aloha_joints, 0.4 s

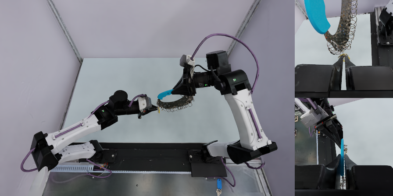R joints 19 75 101 -69 -58 -28, 192 -91 405, 8 92 -37, 98 -15 -15, 7. L joints -51 61 46 2 27 18, 175 -15 279, 20 -96 -19, -96 -16 -21, 3. Camera -184 8 967, 52 2 -86, 1 -100 -1
[-0.886, 1.061, 0.808, 0.033, 0.467, 0.310, 0.04, 0.334, 1.306, 1.766, -1.201, -1.014, -0.493, 0.08]

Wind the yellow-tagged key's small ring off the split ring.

[-0.749, 1.086, 0.818, 0.070, 0.763, 0.221, 0.00, 0.301, 1.273, 1.702, -1.154, -1.038, -0.488, 0.00]
